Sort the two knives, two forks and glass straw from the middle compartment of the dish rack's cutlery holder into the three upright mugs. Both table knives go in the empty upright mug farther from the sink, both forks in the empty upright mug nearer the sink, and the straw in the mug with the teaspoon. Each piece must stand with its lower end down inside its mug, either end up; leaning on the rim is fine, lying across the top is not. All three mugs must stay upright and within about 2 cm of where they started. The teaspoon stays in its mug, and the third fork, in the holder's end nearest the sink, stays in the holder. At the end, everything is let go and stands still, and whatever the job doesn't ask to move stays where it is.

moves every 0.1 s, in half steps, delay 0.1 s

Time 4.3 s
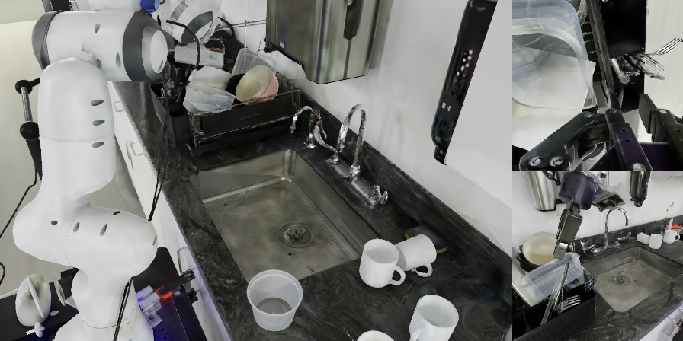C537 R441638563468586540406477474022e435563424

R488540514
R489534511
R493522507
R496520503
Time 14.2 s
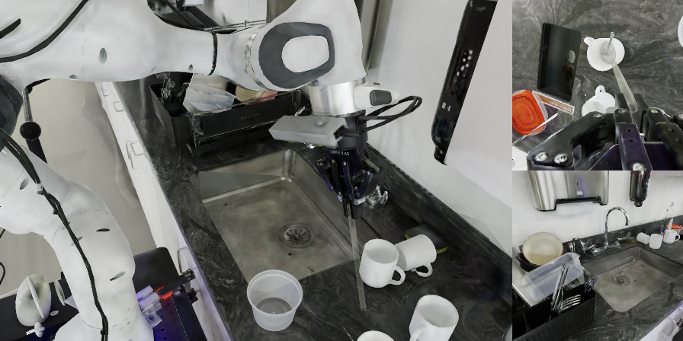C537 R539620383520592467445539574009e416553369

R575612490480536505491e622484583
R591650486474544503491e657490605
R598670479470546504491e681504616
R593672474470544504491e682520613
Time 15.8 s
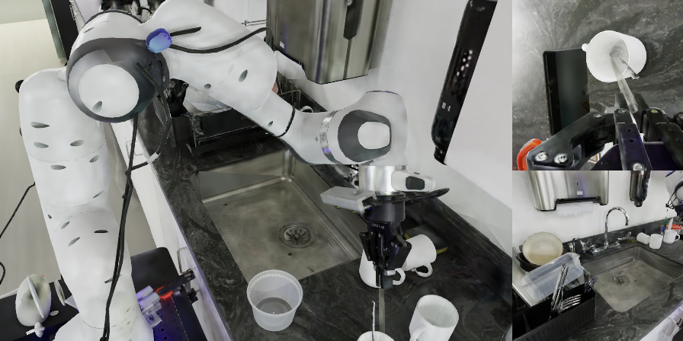C537 R558659378504582443471555578009e451556391

R496500499
R496500499
R496500499
hold
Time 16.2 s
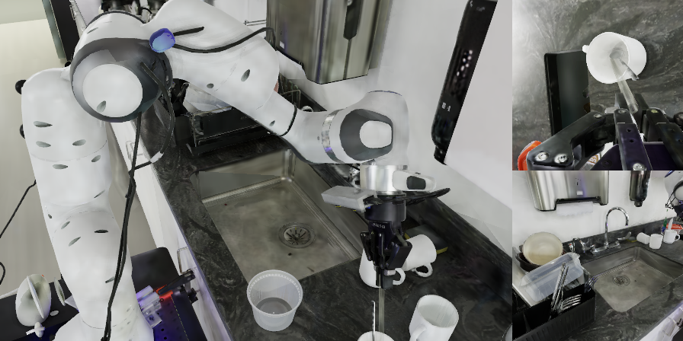C537 R558659378503582443472556578009e451556391

hold
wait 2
R498500500502498500521
R498500502502498500521
R498500502502498500520
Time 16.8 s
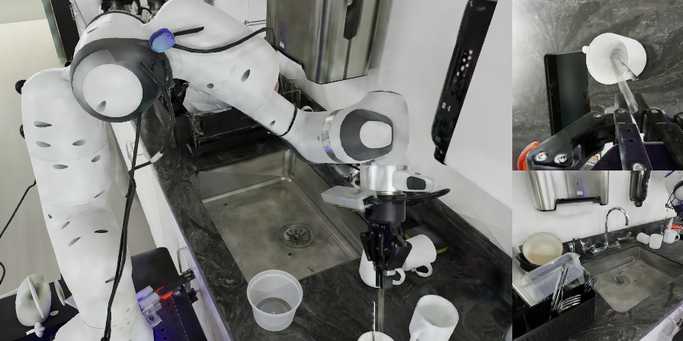C537 R558659378503582443472556578018e451556391

R498498502502498500511
R498482512
R497466525
R486450548
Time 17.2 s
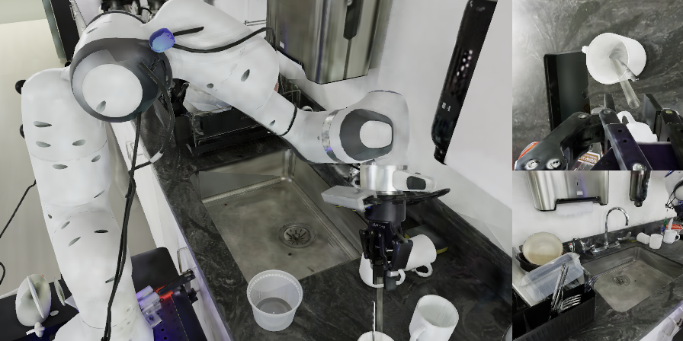C537 R558658379503582443472555578030e450556391

R473440568500498498500
R454434581
R438434585497498496500
R432430582497500494500
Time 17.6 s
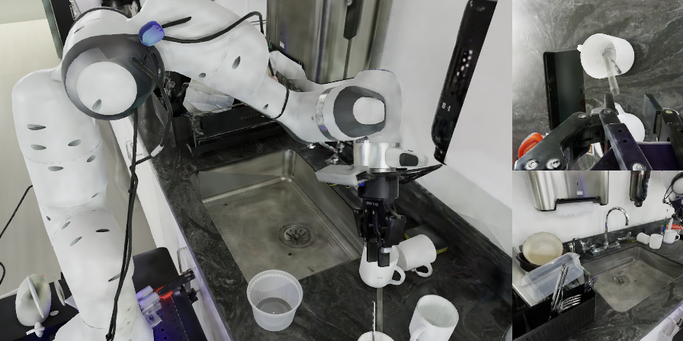C537 R554650390504582443470555578030e446554390

R429430576499500492500
R446452549499502494500
R463474523
R478492503
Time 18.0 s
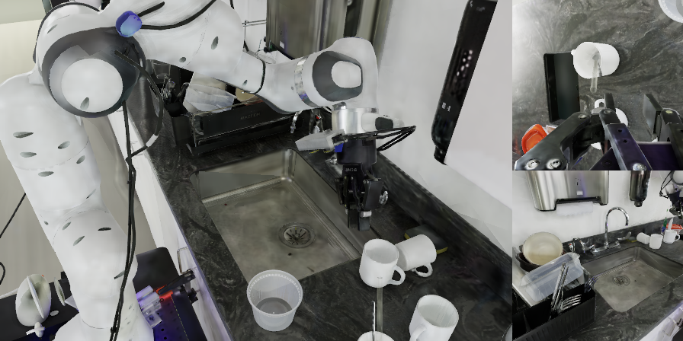C537 R547641400506582443471557577030e440553389

R487504496
R489506495
R492504497
R494502497
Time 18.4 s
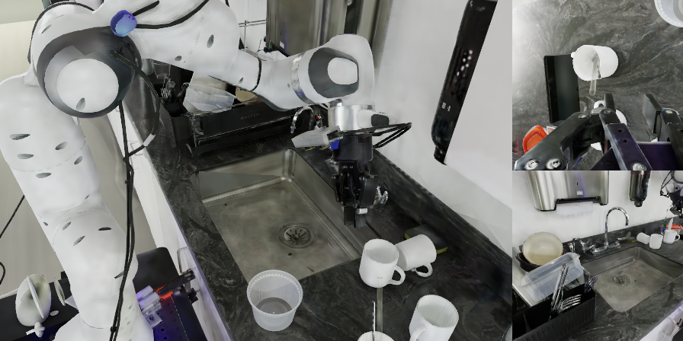C537 R546641399506581442472557577030e439553388

R496500499
hold
hold
hold
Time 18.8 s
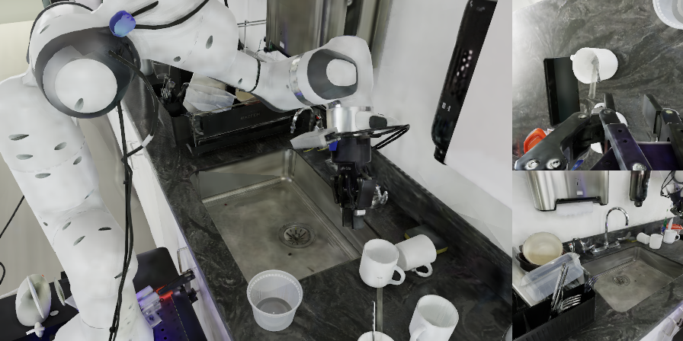C537 R545641399506582442473557578030e439552388

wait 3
R504500497
R504500497
R504500497
R504502516502498498500e500500502
R500508564512494496500e501500508
R494518640523490493500e504502516
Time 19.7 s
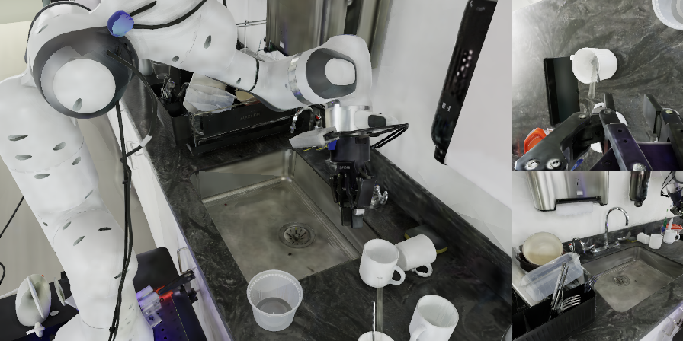C537 R545641401507582443472557578030e438552388

R479526727541488493500e506504528
R455528804556486495500e509506539
R464518737542490497500e512506533
R441512772548490500500e516508542
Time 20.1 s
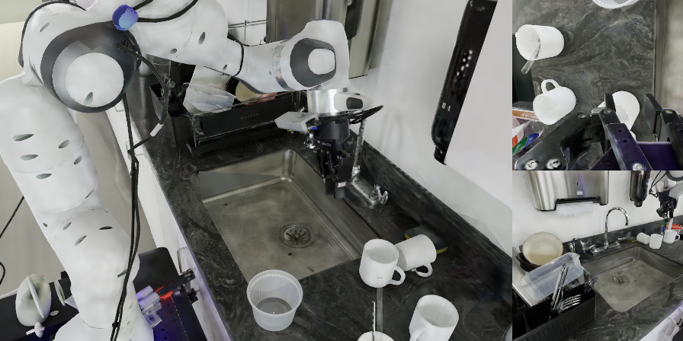C537 R538644436514592463468540586030e437552391

R406508817559490504500e515510553
R426506752547492506500e516510546
R381496790552492511500e513512557
R421498698536496509500e516510544
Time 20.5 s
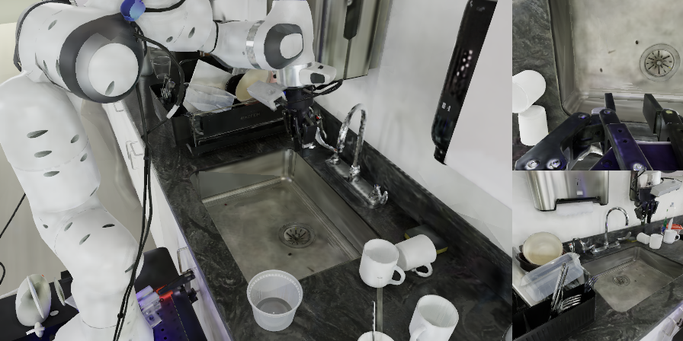C537 R522644475514598488462516591030e437553396

R371486749546496516500e511512553
R316472786556498525500e502514560
R349476730545498520500e503512552
R311466735544498527500e495514557
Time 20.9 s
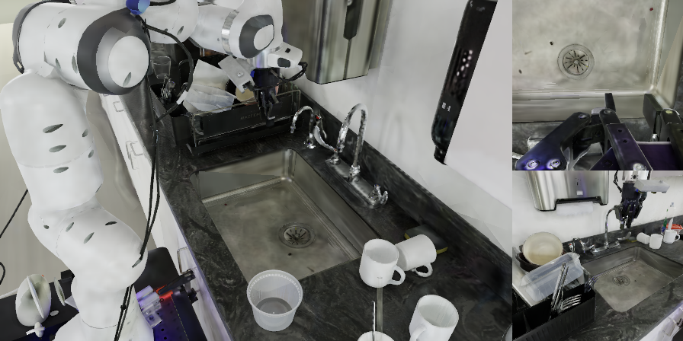C537 R497640512505599514459489591030e436554401

R293456723545500532500e489514558
R349466669534502526500e494514549
R337462658532504526500e490514550
R341462642528504529500e488514548
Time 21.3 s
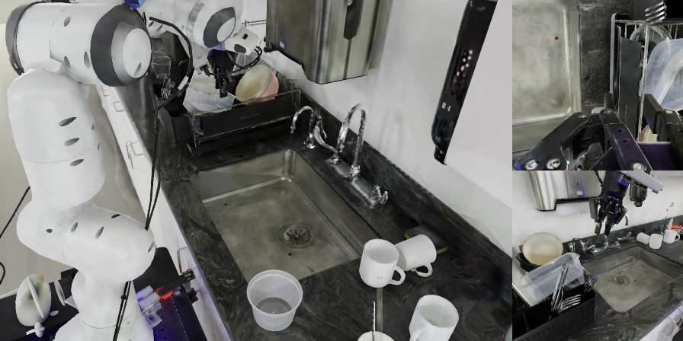C537 R468634537491594532461467586030e433555405

R345462629526504529500e488514546
R382472600519504522500e491512539
R438486567512504515500e498510533
R481496543507504507500
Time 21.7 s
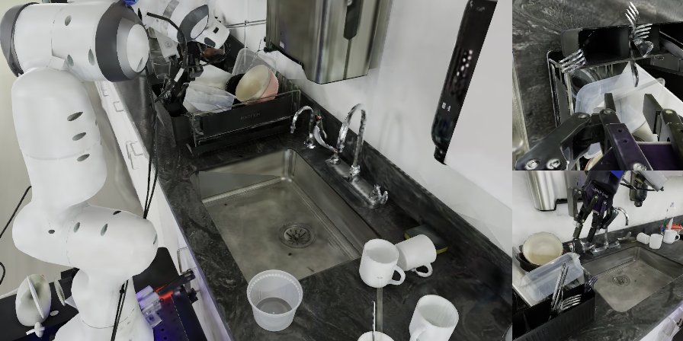C537 R446629551481589542466454582030e431555408

R504500530505504505500
R510502527503504504500
R507502525
R507502525
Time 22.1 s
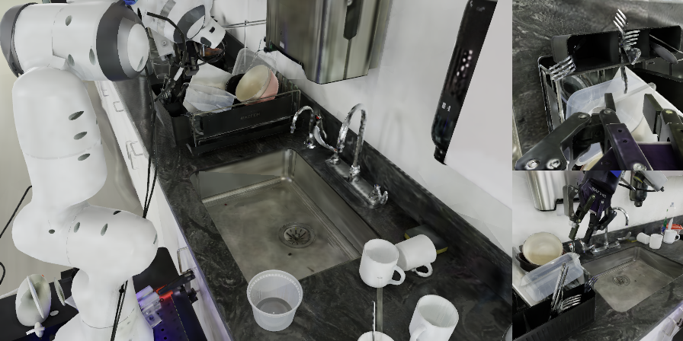C537 R446628552480588543467453582030e431556409

R507504523
R506504517
R503502510
hold
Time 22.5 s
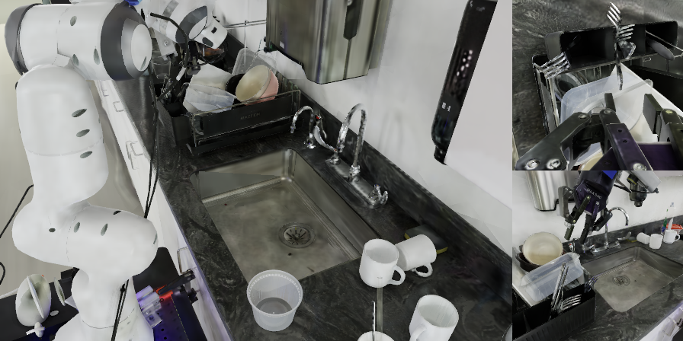C537 R447629555480588543468452582030e432556411

R498496498
R497496496
R497498494
R497500494
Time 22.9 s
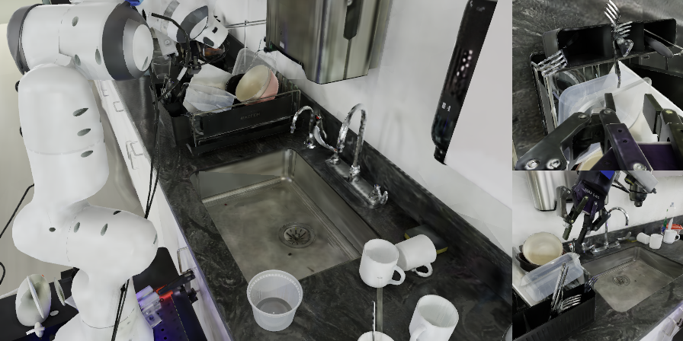C537 R447629555480588544468452582030e432557412

R497500494
R497500494
R497500494
R497500494
R497500494
R490536517e503510522
R473606558496498501500e508534574
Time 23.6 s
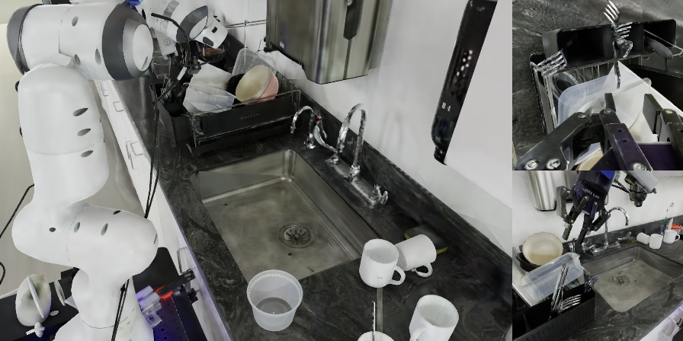C537 R447629555480588543468452582030e432558414

R466642577e509548600
R471626570e510546591
R485582554
R499530536
